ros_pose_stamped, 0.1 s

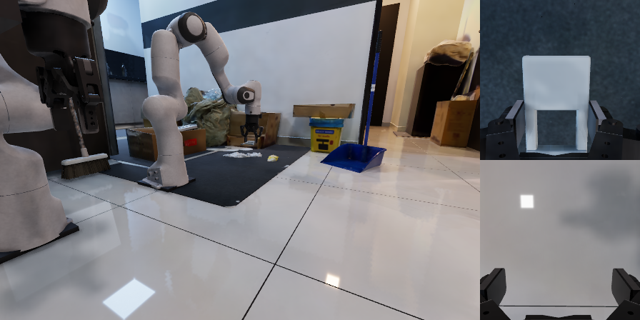R 330 -242 315, 0 0 -100, -100 0 0, 85. L 175 703 158, -6 1 -100, 97 25 -5, 47. Camera 740 -413 347, -48 84 -24, 87 50 0
right_pose: {position: {x: 0.3304, y: -0.2421, z: 0.3152}, orientation: {x: -0.708, y: 0.706, z: -0.001, w: 0.002}}
right_gripper: {position: 0.0850}
left_pose: {position: {x: 0.1746, y: 0.7030, z: 0.1583}, orientation: {x: -0.611, y: -0.791, z: 0.013, w: 0.025}}
left_gripper: {position: 0.0467}

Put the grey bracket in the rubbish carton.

left_pose: {position: {x: 0.1141, y: 0.6826, z: 0.2060}, orientation: {x: -0.578, y: -0.816, z: -0.001, w: -0.001}}
left_gripper: {position: 0.0068}
